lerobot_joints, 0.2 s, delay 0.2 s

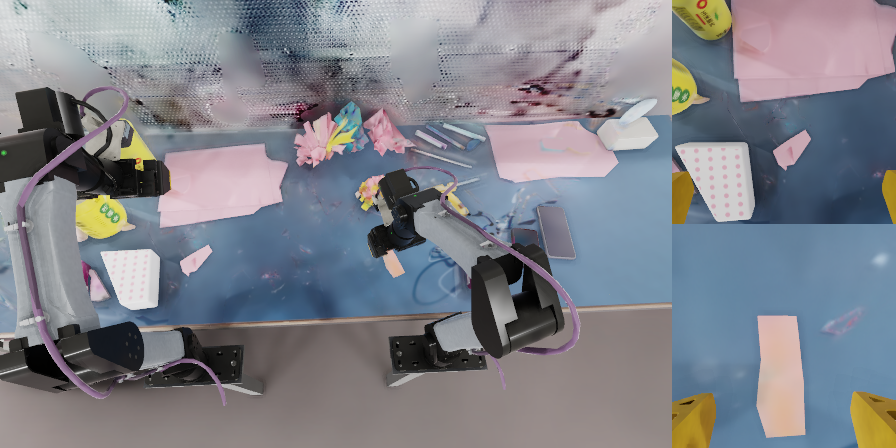R joints 18 82 49 -47 0 1, 248 -190 57, 17 6 -98, 29 -96 -1, 65. L joints 13 78 98 -83 6 10, 282 317 301, 47 -1 -88, 2 -100 1, 93. Camera -115 -34 851, 47 -3 -88, -5 -100 0
{"right_j1.pos": 18.1, "right_j2.pos": 81.8, "right_j3.pos": 48.7, "right_j4.pos": -46.9, "right_j5.pos": -0.3, "right_j6.pos": 0.8, "right_grip.pos": 70, "left_j1.pos": 13.2, "left_j2.pos": 78.2, "left_j3.pos": 98.4, "left_j4.pos": -82.6, "left_j5.pos": 6.4, "left_j6.pos": 10.4, "left_grip.pos": 100}

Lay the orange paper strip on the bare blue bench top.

{"right_j1.pos": 18.8, "right_j2.pos": 87.2, "right_j3.pos": 48.2, "right_j4.pos": -46.4, "right_j5.pos": -0.2, "right_j6.pos": 1.0, "right_grip.pos": 69, "left_j1.pos": 13.2, "left_j2.pos": 78.2, "left_j3.pos": 98.4, "left_j4.pos": -82.6, "left_j5.pos": 6.4, "left_j6.pos": 10.4, "left_grip.pos": 100}
